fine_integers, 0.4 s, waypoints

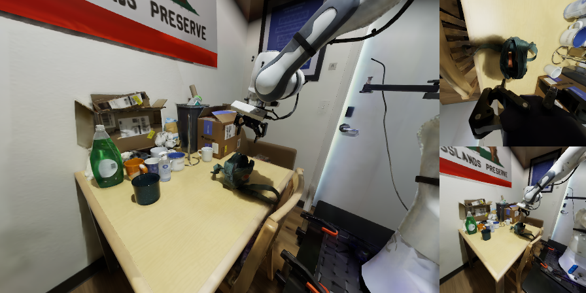R 520 -170 243, 24 -15 -96, 97 11 23, 84. Camera 190 409 422, 61 -72 -33, -75 -66 5
51967,-16998,24305,19239,21125,763,8400

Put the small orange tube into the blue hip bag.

52921,-17436,24106,19325,21120,719,8417
